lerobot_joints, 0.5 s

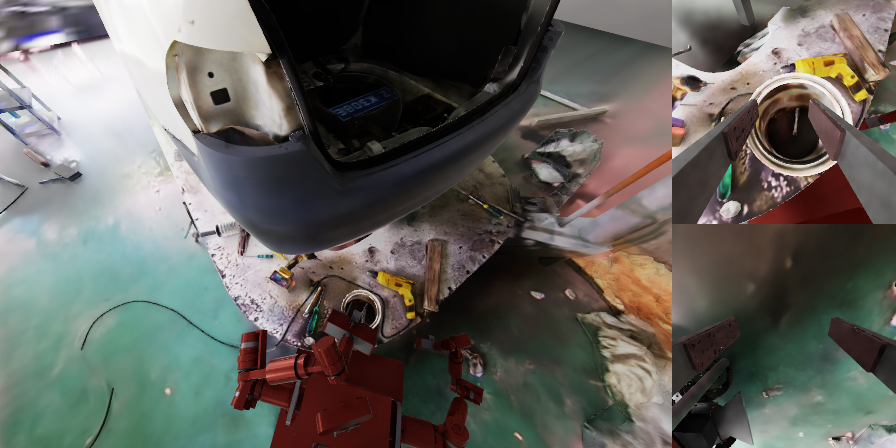R joints 140 -59 -101 -102 50 140 25, 376 -400 -307, 2 2 -100, 2 -100 -2, 94. L joints -84 103 21 -52 39 -88 133, 377 19 209, 70 -11 -71, -22 -97 -7, 51. Torso joints 0. Base. Head 28 24. Camera 177 53 1093, 53 12 -84, 22 -98 -1
{"right_j1.pos": 139.8, "right_j2.pos": -59.1, "right_j3.pos": -101.0, "right_j4.pos": -101.6, "right_j5.pos": 50.4, "right_j6.pos": 139.9, "right_j7.pos": 25.0, "right_grip.pos": 100, "left_j1.pos": -83.6, "left_j2.pos": 102.8, "left_j3.pos": 20.9, "left_j4.pos": -51.6, "left_j5.pos": 39.4, "left_j6.pos": -88.3, "left_j7.pos": 132.9, "left_grip.pos": 54, "t1.pos": 0.1, "forward.pos": 0.0, "left.pos": 0.0, "turn_left.pos": 0.0, "pan.pos": 27.9, "tilt.pos": 24.0}

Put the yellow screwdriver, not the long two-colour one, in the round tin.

{"right_j1.pos": 139.8, "right_j2.pos": -59.1, "right_j3.pos": -101.0, "right_j4.pos": -101.6, "right_j5.pos": 50.4, "right_j6.pos": 139.9, "right_j7.pos": 25.0, "right_grip.pos": 100, "left_j1.pos": -80.1, "left_j2.pos": 101.2, "left_j3.pos": 33.8, "left_j4.pos": -56.3, "left_j5.pos": 42.1, "left_j6.pos": -84.8, "left_j7.pos": 123.8, "left_grip.pos": 53, "t1.pos": 0.1, "forward.pos": 0.0, "left.pos": 0.0, "turn_left.pos": 0.0, "pan.pos": 27.8, "tilt.pos": 23.9}
